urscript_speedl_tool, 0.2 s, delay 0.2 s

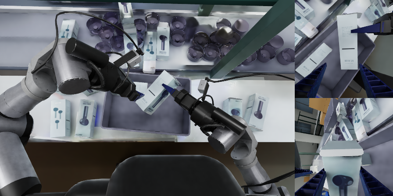R 104 668 215, -57 41 71, 50 86 -10, 68. L -20 602 195, 57 82 11, 56 -29 -78, 75. Camera 884, 3 97 25, 100 -3 0

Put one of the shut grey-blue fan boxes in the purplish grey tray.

speedl(in_tool([-0.017, -0.034, 0.020, 0.14, 0.16, 0.07]), a=5) # right
rq_move(97) # right
speedl(in_tool([0.000, 0.000, 0.000, 0.00, 0.01, 0.00]), a=5) # left
rq_move(67) # left
